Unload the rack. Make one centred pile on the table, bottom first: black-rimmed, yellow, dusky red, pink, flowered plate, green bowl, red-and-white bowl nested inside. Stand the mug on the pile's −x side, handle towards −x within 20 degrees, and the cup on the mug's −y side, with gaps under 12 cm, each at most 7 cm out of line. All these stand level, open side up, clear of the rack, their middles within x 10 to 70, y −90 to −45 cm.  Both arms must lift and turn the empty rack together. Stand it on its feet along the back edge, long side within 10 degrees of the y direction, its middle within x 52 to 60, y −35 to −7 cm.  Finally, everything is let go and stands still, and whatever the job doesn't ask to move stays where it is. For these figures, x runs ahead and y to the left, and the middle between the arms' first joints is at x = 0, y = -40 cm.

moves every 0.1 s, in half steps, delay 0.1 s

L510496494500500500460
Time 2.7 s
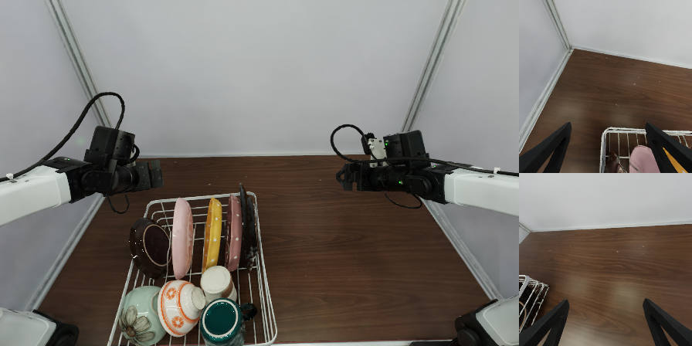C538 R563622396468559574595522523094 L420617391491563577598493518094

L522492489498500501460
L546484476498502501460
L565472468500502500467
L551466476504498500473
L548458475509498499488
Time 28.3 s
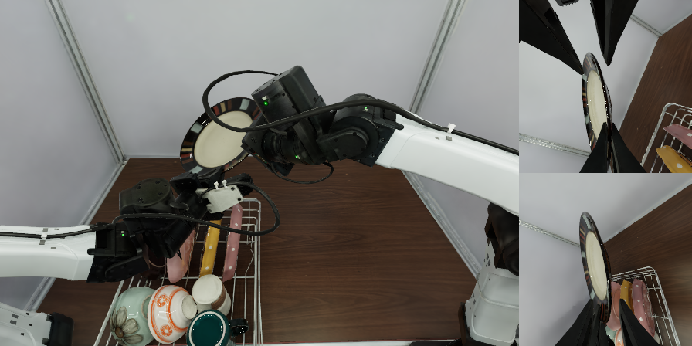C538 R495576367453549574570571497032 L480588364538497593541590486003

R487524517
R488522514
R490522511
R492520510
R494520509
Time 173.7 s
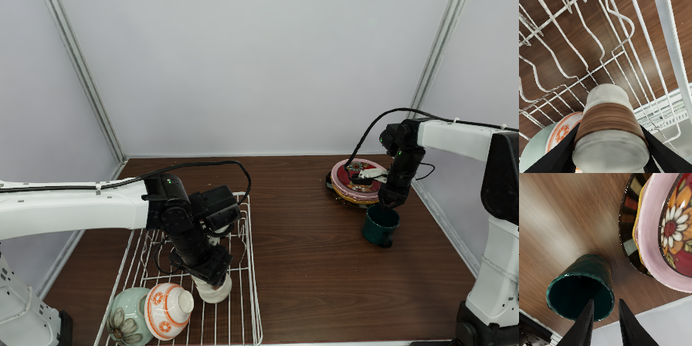C538 R588640386492600503550501586031 L473636333511599508589494455063

R433422433503514536500 L496436500498502501490
R429440426498514539500 L505446504499504494490
R429446429496516540500 L517448508502506487490
R436448438497516537500 L521454511502506485490
R432440438497516542500 L541452517503510475490
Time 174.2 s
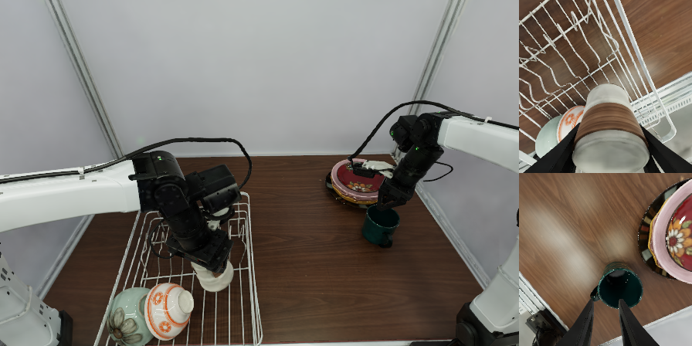C538 R577631374472596506555511583031 L474627334514599510589492455063

R427436442500516547500 L558450526505512466490
R438448451499514540500 L558454526505512466490
R433442452499514545500 L576448536508514455490
R428438455500514549500 L588446540509516450490
R440450464499510540500 L577450535508516455490
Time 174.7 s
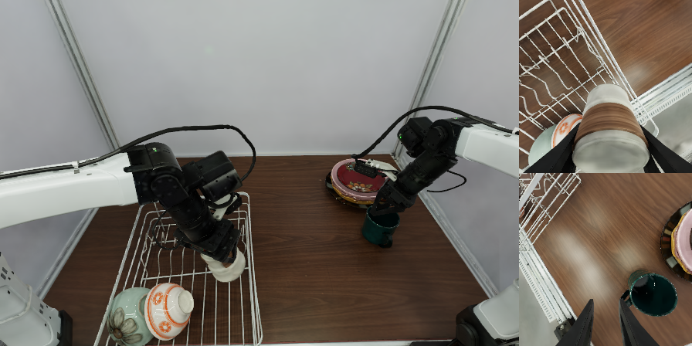C538 R568624365451587507557525578031 L481623337527596511585481452063

R436442464498510546500 L585444540510516452490
R434438468498510550500 L594440543512518446490
R446450472497508542500 L581444537510516454490
R442442470497506544500 L588438545511518449490
R439432474496506551500 L592434547513520445490
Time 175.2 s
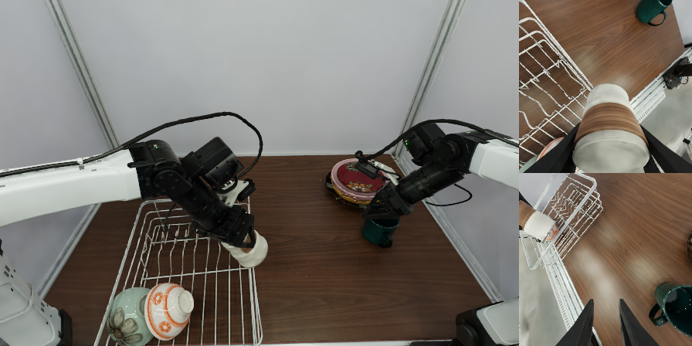C538 R559618359434574509553539575031 L492620343545588512578467447063

R434430472493506558500 L601426554515522437490
R431424472491504562500 L604418559518522430490
R432416481490502565500 L600416556520522429490
R435412486489500567500 L595418552520524429490
R440410494488496566500 L585424547521524431490
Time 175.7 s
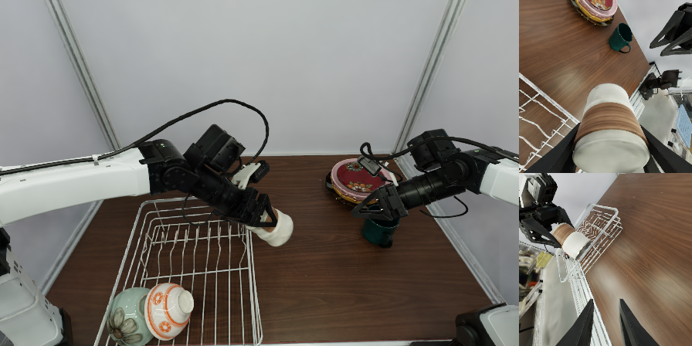C538 R550612354414551509542559569031 L505613352570571513563449441063

R445406498488494566500 L577424542521526431490
R450400502492490564500 L569418536524524432490
R456400501491488562500 L562410528527524429490
R467394496495488557500 L553404517527522429490
R476392491497488553500 L542400507526522428490
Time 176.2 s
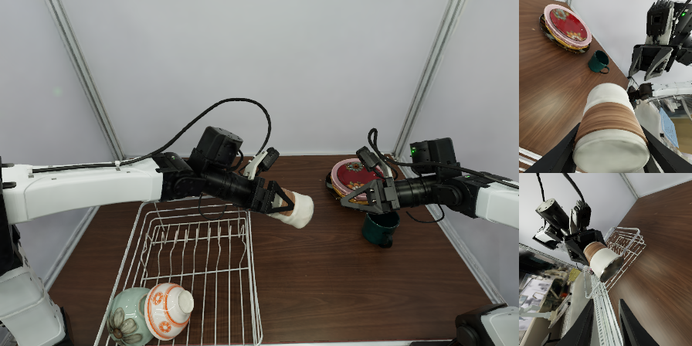C538 R542604355402520505519576562031 L516609358588547511541438433063

R486396485500490547500 L531400500525518433490
R493400476503490540500 L522402494524518436490
R496412474505492532500 L513408490522514447490
R499422475506492525500 L507414489521512454490
R497440480506496517500 L503426493518510464490
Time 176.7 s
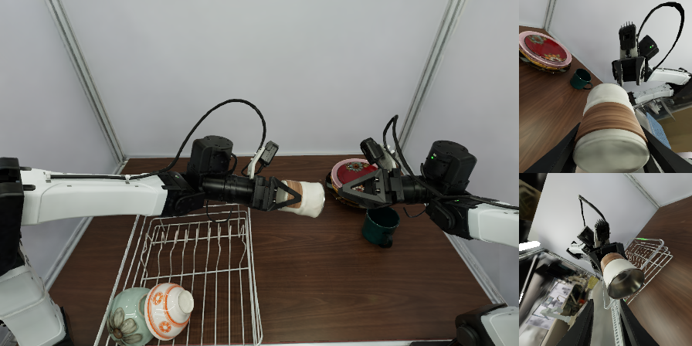C538 R541594354400499501500581559031 L519603358597523509522434428063

R496454486505496511500 L501436495516510472490
R497466490504498507500 L500442496514508477490
R496472493503500505500 L499450494512508481490
R495476496 L498456497511506484490
R495478496 L498462497511506487490
